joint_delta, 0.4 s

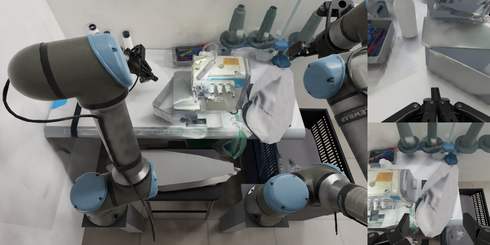R joints -73 -55 -112 -78 82 16, 378 -368 404, 47 -2 -88, -2 -100 1, 87. L joints -74 -111 -112 -58 49 106, 562 148 79, 3 -68 -73, -100 -6 2, 0. Camera -160 32 919, 50 -2 -87, 0 -100 2

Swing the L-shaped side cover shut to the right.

L553600359495549603499
